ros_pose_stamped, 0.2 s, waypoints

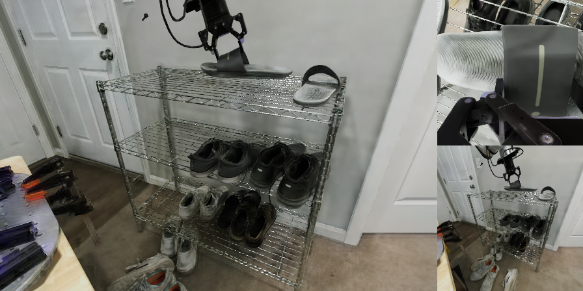R 701 -77 255, 18 -29 -94, -50 79 -34, 73. Camera 127 -579 342, 63 62 -47, 69 -72 -3
pose: {position: {x: 0.7007, y: -0.0774, z: 0.2553}, orientation: {x: -0.275, y: 0.946, z: -0.169, w: 0.046}}
gripper: {position: 0.0726}

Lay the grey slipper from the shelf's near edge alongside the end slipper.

pose: {position: {x: 0.7062, y: -0.0970, z: 0.2663}, orientation: {x: -0.430, y: 0.883, z: -0.172, w: 0.076}}
gripper: {position: 0.0322}
